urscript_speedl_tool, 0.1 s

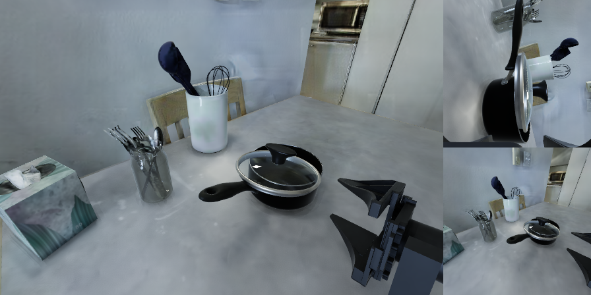R 199 275 269, -67 15 72, 7 -96 27, 67. Camera 373, -1 52 85, 100 2 0

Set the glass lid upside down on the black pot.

speedl(in_tool([-0.003, -0.028, 0.003, -0.08, 0.02, -0.28]), a=5)
rq_move(20)
